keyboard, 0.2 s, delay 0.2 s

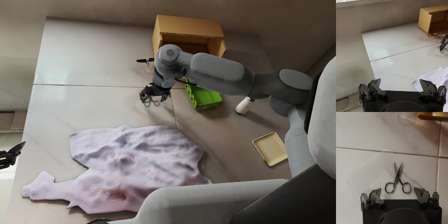R 109 834 582, -5 98 17, 97 1 24, 77. L -282 630 277, 22 58 79, 96 1 -27, 89. Camera 857, 17 83 53, 98 -21 0

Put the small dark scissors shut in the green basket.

R> f3 w1 x1
